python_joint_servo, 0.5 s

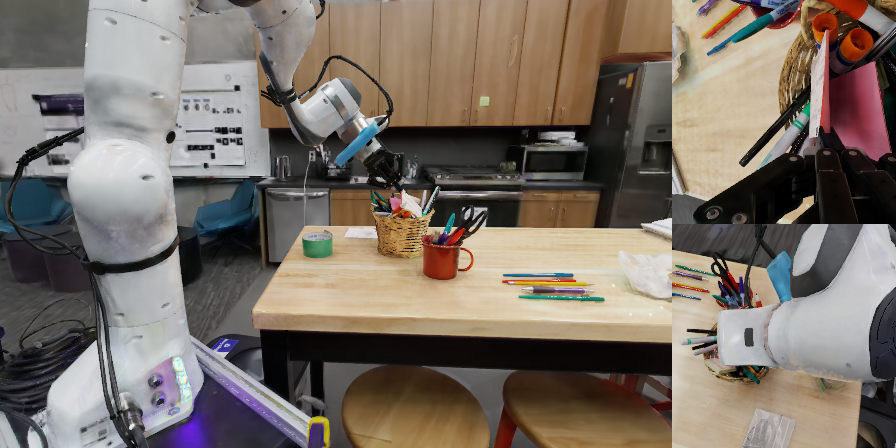R joints -24 12 28 -114 -55 121 23, 620 -106 166, 15 -64 -76, -15 74 -65, 2. Camera -191 -515 323, 76 59 -26, 61 -79 -1
arm.servo_j([-0.410, 0.214, 0.482, -1.993, -0.964, 2.110, 0.406])
arm.gripper.move(0.002)

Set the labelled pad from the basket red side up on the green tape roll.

arm.servo_j([-0.409, 0.191, 0.488, -1.992, -0.942, 2.089, 0.385])
arm.gripper.move(0.000)
